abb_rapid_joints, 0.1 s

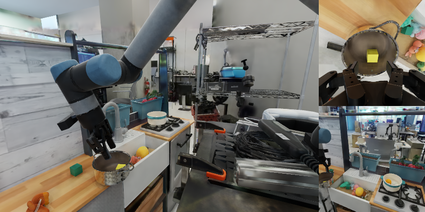R joints -179 -41 88 -121 -104 -23, 619 87 104, -26 -24 -94, 45 -89 10, 53. Camera 260 453 373, 41 -88 -23, -91 -42 0
MoveAbsJ [-179.1,-41.3,87.9,-120.8,-103.5,-23.2], vmax, fine, tool0;
g_MoveTo 52.9;

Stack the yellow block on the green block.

MoveAbsJ [-179.2,-40.1,88.4,-122.3,-104.1,-23.1], vmax, fine, tool0;
g_MoveTo 42.8;
